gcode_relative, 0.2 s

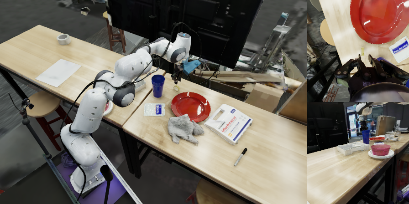R 726 12 95, 0 -1 -100, -100 -7 1, 35. Camera -23 -547 959, 44 47 -76, 73 -68 0

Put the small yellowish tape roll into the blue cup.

G91 G1 X0.3 Y0.5 Z-8.5 A0.1 B0.0 C0.6 S35.6
